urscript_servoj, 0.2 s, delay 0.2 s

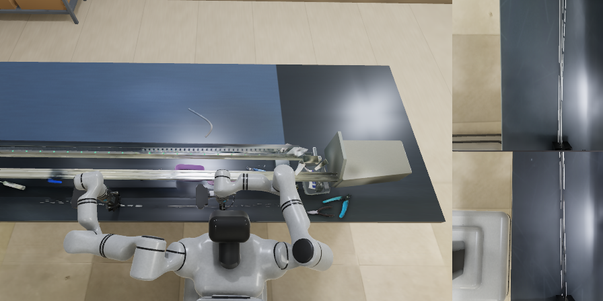R joints 85 109 -137 -76 -107 -86 174, 253 23 8, 0 0 -100, 100 1 0, 5. L joints -11 -70 85 70 117 92 -261, 258 502 8, 1 0 -100, 100 -3 1, 5. Camera -95 26 1254, 45 -2 -89, 0 -100 2
servoj([1.4817, 1.8943, -2.3968, -1.3332, -1.8635, -1.5010, 3.0420]) # right
rq_move(237) # right
servoj([-0.1966, -1.2214, 1.4830, 1.2180, 2.0466, 1.6113, -4.5541]) # left
rq_move(237) # left

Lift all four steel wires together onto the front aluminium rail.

servoj([1.4812, 1.8948, -2.3975, -1.3324, -1.8643, -1.5000, 3.0419]) # right
rq_move(245) # right
servoj([-0.2048, -1.2252, 1.4886, 1.2041, 2.0513, 1.6131, -4.5501]) # left
rq_move(246) # left
